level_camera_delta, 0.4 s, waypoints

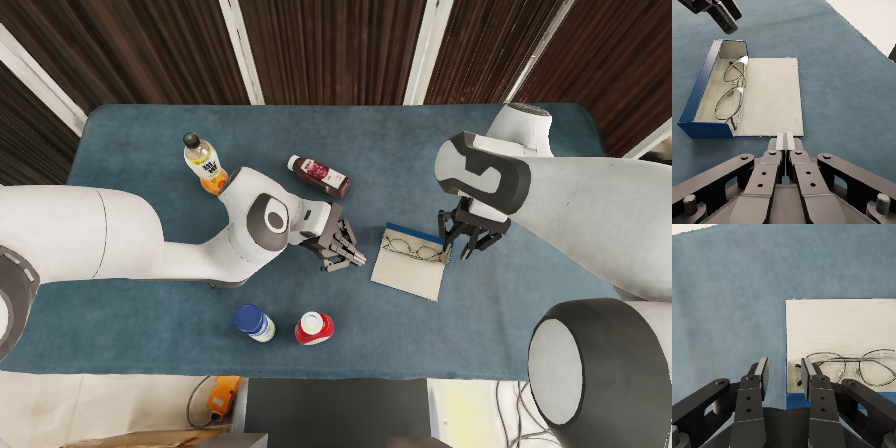R 265 785 271, -15 89 -42, -95 0 33, 30. L 47 808 257, 73 64 -24, -32 0 -95, 1. Camera 863, 0 92 39, 100 0 0

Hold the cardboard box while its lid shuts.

R501501501501499500501 L501500500499499500499
